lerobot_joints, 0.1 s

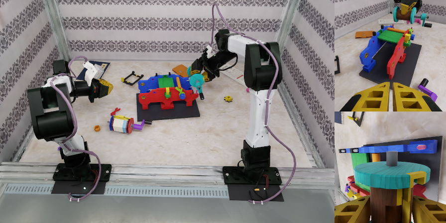R joints 11 110 92 -52 -40 18, 402 -117 151, 14 68 -72, 5 -73 -68, 40. L joints 17 64 38 -27 70 52, 267 225 188, 49 -82 -30, -86 -51 0, 0. Camera -534 -14 820, 73 2 -69, 2 -100 0
{"right_j1.pos": 10.9, "right_j2.pos": 109.9, "right_j3.pos": 91.8, "right_j4.pos": -51.8, "right_j5.pos": -40.2, "right_j6.pos": 18.3, "right_grip.pos": 43, "left_j1.pos": 17.3, "left_j2.pos": 64.0, "left_j3.pos": 38.0, "left_j4.pos": -27.2, "left_j5.pos": 69.6, "left_j6.pos": 51.9, "left_grip.pos": 0}

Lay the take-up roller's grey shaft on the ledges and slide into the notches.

{"right_j1.pos": 11.4, "right_j2.pos": 110.8, "right_j3.pos": 90.0, "right_j4.pos": -45.9, "right_j5.pos": -41.8, "right_j6.pos": 18.4, "right_grip.pos": 0, "left_j1.pos": 17.3, "left_j2.pos": 64.0, "left_j3.pos": 38.0, "left_j4.pos": -27.2, "left_j5.pos": 69.6, "left_j6.pos": 51.9, "left_grip.pos": 0}
